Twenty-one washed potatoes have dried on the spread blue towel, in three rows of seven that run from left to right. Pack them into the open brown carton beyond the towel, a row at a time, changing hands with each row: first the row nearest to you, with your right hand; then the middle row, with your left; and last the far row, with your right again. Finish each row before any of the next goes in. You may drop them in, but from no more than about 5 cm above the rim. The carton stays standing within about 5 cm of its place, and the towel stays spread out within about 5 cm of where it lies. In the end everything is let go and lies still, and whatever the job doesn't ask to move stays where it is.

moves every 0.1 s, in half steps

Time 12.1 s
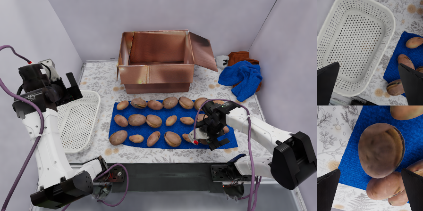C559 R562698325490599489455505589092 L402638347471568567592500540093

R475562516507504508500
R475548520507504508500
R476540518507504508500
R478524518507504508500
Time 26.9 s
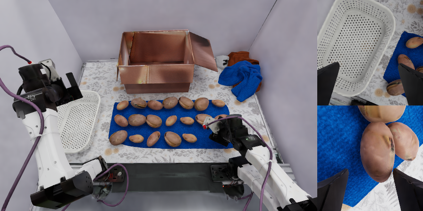C559 R578703335486580558544453576067 L402638347471568567592500540093

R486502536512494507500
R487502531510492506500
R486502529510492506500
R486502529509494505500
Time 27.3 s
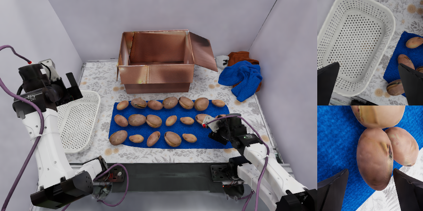C559 R578704338485579559544452576067 L402638347471568567592500540093

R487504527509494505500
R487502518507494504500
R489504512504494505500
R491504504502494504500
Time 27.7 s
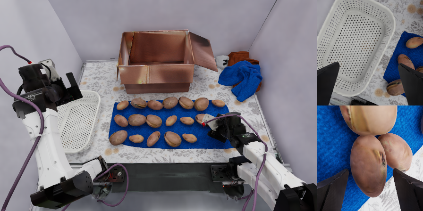C559 R578704341485577561544450574067 L402638347471568567592500540093

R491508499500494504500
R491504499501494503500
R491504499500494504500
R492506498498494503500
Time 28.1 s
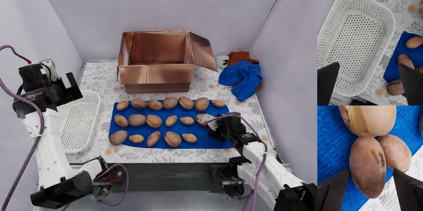C559 R577704341484577562544449574067 L402638347471568567592500540093

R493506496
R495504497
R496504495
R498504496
